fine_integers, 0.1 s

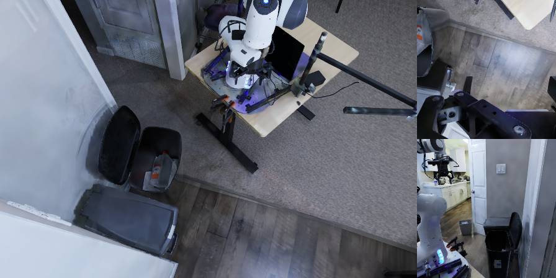R 246 -245 453, -1 -1 -100, 70 72 -1, 88. Camera 639 -798 1280, -34 30 -89, 67 74 0
24605,-24544,45301,-11774,-29091,218,8780

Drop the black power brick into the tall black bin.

29266,-22506,46282,-9378,-30128,13,8780
